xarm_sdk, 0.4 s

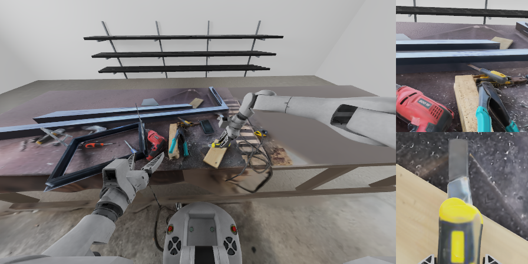R 543 -125 67, -1 34 -94, 100 4 0, 37. L 348 253 227, 93 -1 -36, 0 -100 4, 119. Base. Camera 64 27 653, 71 0 -70, 0 -100 0
right.set_servo_cartesian([542.8, -124.6, 66.7, 179.9, -19.6, 92.4])
right.set_gripper_position(262)
left.set_servo_cartesian([347.6, 252.8, 226.8, 174.0, -68.6, 5.7])
left.set_gripper_position(842)
base.move(0.0, 0.0, 0.0)

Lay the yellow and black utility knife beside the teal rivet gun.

right.set_servo_cartesian([542.7, -123.7, 69.0, 179.9, -19.8, 92.4])
right.set_gripper_position(224)
left.set_servo_cartesian([347.8, 252.8, 226.6, 174.0, -68.6, 5.7])
